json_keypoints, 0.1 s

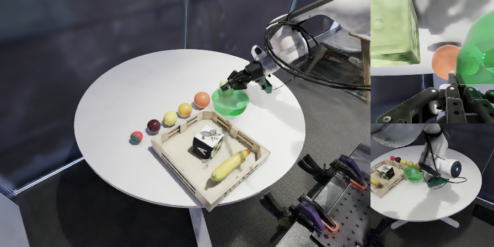R 693 -97 80, 38 78 -49, -87 49 10, 5. Camera 225 498 612, 54 -44 -71, -62 -78 1
{"arm": {"points": [647.8, -191.1, 139.4, 704.4, -103.3, 79.0, 682.4, -91.0, 81.6]}}

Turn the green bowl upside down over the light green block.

{"arm": {"points": [648.1, -192.7, 164.1, 700.2, -102.6, 103.5, 683.1, -92.5, 107.2]}}
